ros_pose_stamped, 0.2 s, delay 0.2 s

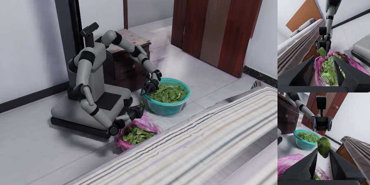R 412 -162 347, 32 94 9, 82 -32 47, 34. L 405 -87 393, -25 -95 -17, -83 30 -47, 53. Camera 827 -1398 1346, -27 78 -56, 94 33 0
right_pose: {position: {x: 0.4123, y: -0.1616, z: 0.3474}, orientation: {x: -0.438, y: -0.515, z: -0.685, w: 0.273}}
right_gripper: {position: 0.0335}
left_pose: {position: {x: 0.4053, y: -0.0867, z: 0.3925}, orientation: {x: 0.304, y: -0.701, z: 0.507, w: 0.399}}
left_gripper: {position: 0.0534}

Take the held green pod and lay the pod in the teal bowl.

right_pose: {position: {x: 0.4126, y: -0.1618, z: 0.3476}, orientation: {x: -0.438, y: -0.513, z: -0.686, w: 0.273}}
right_gripper: {position: 0.0309}
left_pose: {position: {x: 0.4088, y: -0.0932, z: 0.3908}, orientation: {x: 0.287, y: -0.715, z: 0.485, w: 0.413}}
left_gripper: {position: 0.0596}
